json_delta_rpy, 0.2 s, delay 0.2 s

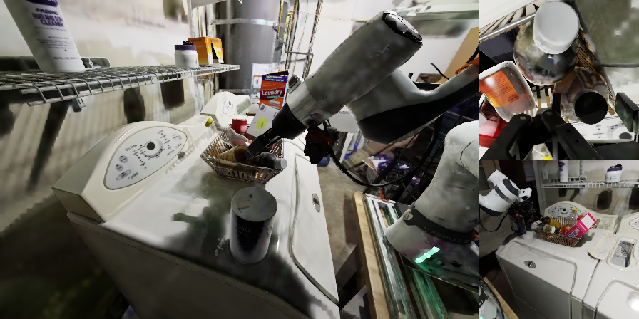R 511 132 135, 60 -15 -79, 24 97 0, 55. Camera 380 529 356, 35 -78 -52, -90 -43 5

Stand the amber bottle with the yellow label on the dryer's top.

{"arm": {"position": {"x": 0.0, "y": -0.2, "z": 0.1}, "grip": 0.14}}
